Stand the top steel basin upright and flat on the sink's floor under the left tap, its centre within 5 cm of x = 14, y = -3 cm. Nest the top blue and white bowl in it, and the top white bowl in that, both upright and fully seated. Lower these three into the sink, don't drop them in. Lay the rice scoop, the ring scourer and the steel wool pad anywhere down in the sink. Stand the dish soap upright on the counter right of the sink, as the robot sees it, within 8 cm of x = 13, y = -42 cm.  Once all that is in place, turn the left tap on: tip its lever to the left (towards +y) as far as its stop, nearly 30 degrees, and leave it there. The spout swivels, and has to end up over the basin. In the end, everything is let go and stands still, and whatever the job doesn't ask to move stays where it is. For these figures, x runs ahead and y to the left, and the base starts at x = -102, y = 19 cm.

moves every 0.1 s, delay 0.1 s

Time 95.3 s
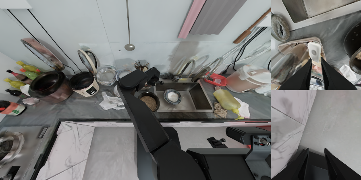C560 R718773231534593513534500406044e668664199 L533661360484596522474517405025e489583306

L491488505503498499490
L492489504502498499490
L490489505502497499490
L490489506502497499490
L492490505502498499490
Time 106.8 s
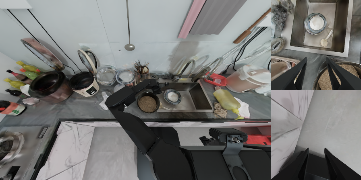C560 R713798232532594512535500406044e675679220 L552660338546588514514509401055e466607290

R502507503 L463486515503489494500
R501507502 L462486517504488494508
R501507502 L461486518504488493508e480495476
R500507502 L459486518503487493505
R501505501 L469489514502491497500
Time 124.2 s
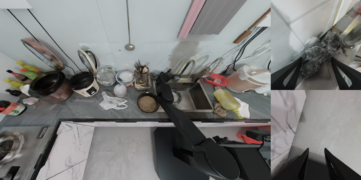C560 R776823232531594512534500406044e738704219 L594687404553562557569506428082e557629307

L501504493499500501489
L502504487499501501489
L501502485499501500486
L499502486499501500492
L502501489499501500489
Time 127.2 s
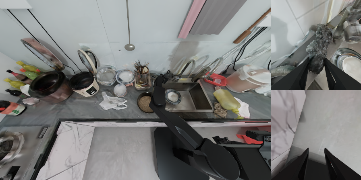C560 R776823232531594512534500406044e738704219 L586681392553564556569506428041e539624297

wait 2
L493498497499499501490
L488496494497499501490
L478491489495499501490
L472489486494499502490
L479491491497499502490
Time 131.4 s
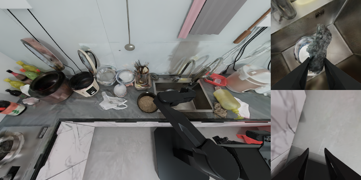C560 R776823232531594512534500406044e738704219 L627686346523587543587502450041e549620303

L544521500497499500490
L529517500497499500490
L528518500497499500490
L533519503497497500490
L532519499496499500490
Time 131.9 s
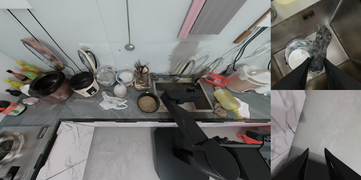C560 R776823232531594512534500406044e738704219 L641691347520589541589502454041e564625310

L534520498497500500490
L533520503497498500490
L529519500497499500490
L530524496497499500490
L529528500497498500490
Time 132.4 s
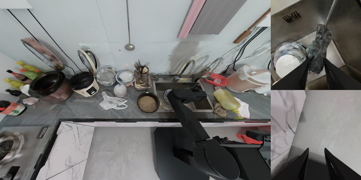C560 R776823232531594512534500406044e738704219 L654697349518590539589502455041e578630313

L525526498497499500490
L521530495
L516534498
L515536495
L513533493
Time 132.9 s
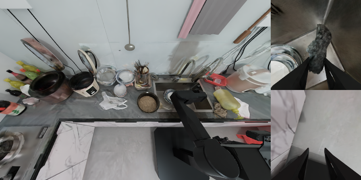C560 R776823232531594512534500406044e738704219 L662708350517591538590501457041e587636314

L511527496
L509526496
L509524493
L510520493
L510517494
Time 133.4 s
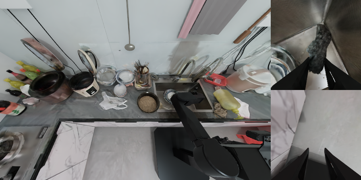C560 R776823232531594512534500406044e738704219 L663717350517591537591501458041e590643313

L509516494
L508516493
L509516493
L509516493
L509513493
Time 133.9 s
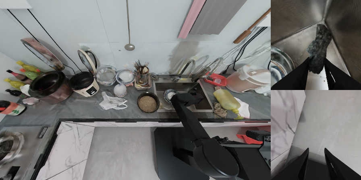C560 R776823232531594512534500406044e738704219 L663721350517591538591501458040e591645312

L509511492
L509508493
L509508493
L509508493
L509508493
L507507493
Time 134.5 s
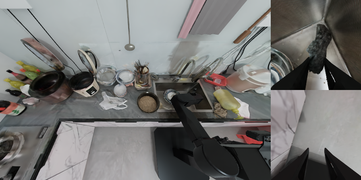C560 R776823232531594512534500406044e738704219 L664723350517591538590501457040e592647312

L504504496
L501503498
L501503498
L501503498
L501503498
L501502498
L501502499
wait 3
L500500500499499500514
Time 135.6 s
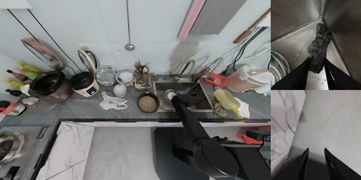C560 R776823232531594512534500406044e738704219 L665724349518591537590500457040e593648312

L500500500500499500510
L500499501500500500506
L499498502
L498498504
L498498504
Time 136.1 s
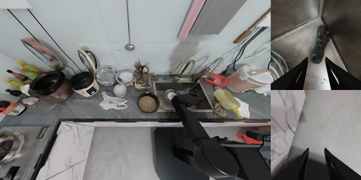C560 R776823232531594512534500406044e738704219 L666724348518592536590500456049e593648312

L498498503501499500511
L499499502501499500511
L499500501500500500507
hold
hold
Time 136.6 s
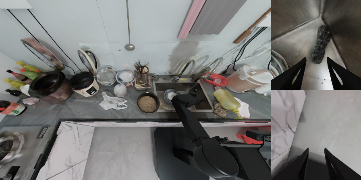C560 R776823232531594512534500406044e738704219 L666724348517592536590500457059e593648312

hold
L497489498
L496477495
L498465493
L494461495502501499500
L485463496502499499500
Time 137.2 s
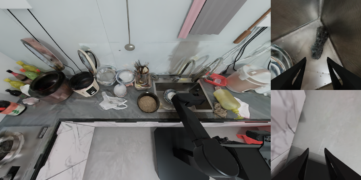C560 R776823232531594512534500406044e738704219 L665716346516592537590501457059e591643313

L480465493501499499500
L473465495502497499500
L470464496502496500500
L467465496502496500500
L464465498503496499500
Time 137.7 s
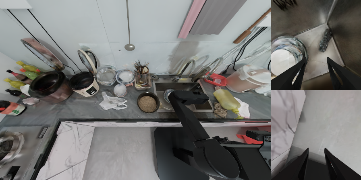C560 R776823232531594512534500406044e738704219 L653700344513590541593503463059e580633313

L463472500502496499506
L463479502502495500506
L468484501502496500500
L468487502502496499507
L464488504502495500506
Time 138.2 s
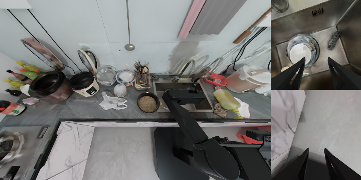C560 R776823232531594512534500406044e738704219 L638690345510589545595504471064e567626311

L463490506502494500500
L463491507503494500507
L462494506502494500507
L462493507502494500500
L462492509503494500506
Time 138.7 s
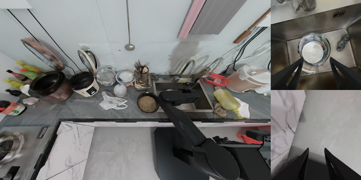C560 R776823232531594512534500406044e738704219 L619687348504588547598505481075e552624305

L462492508504494500506
L461493508503494500500
L461492509503494500507
L460491510504493501507
L460491511505493501500
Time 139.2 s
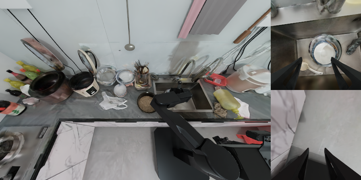C560 R776823232531594512534500406044e738704219 L602685351500586550599506491084e540622298

L461492514504492501506
L460492516504490501506
L464492517505490501500
L464491519505489501500
L464491522506487501500
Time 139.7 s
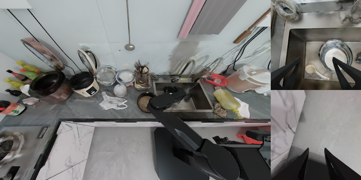C560 R776823232531594512534500406044e738704219 L586683357492584554600507504091e533621293

L469493520505489500500
L471495520504488500500
L468495524505485501500
L478499518504489501500
L483502517503490500500
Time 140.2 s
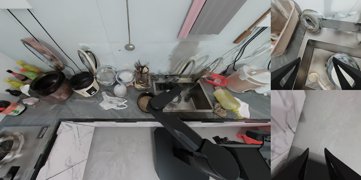C560 R776823232531594512534500406044e738704219 L571678367479578559596507526091e532621292

L486503520503490500500
L484502524504488501500
L482502523504487501500
L486505521503489500500
L488506521502490500500
